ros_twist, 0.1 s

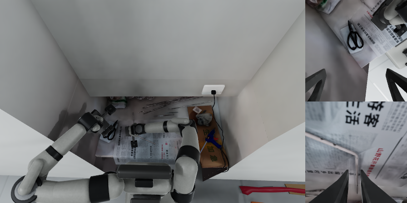R 358 125 30, 34 2 -94, -14 99 -3, 17. L 277 253 344, 31 0 -95, -63 -75 -21, 89. Camera -90 -43 1241, 50 3 -87, 3 -100 -2

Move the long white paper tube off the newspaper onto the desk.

right_twist: {linear: {x: 0.007, y: 0.010, z: -0.014}, angular: {x: -0.05, y: -0.01, z: 0.05}}
right_gripper: {position: 0.018}
left_twist: {linear: {x: 0.000, y: 0.000, z: 0.000}, angular: {x: 0.00, y: 0.00, z: 0.00}}
left_gripper: {position: 0.089}
